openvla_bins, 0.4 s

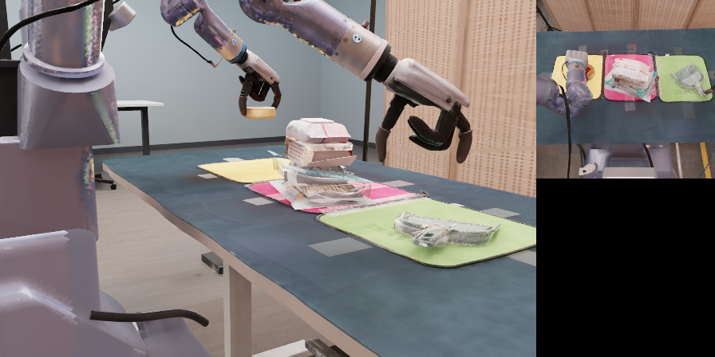R 218 -32 689, 5 67 74, 100 2 -9, 97, tips -44 66 134, -52 153 134, -60 81 103, -62 71 73, -74 69 56. L -25 -167 1186, 5 99 15, 74 -14 66, 77, tips 4 70 138, 16 137 151, 30 78 108, 41 74 87, 54 72 71. Camera 246, 0 -98 -20

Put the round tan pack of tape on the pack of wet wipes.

128 128 128 128 128 128 255 128 128 128 128 128 128 128 128 128 128 128 128 128 128 128 155 123 92 128 135 129 75 128 128 128 128 128 128 128 128 128 128 128 128 128 128 128
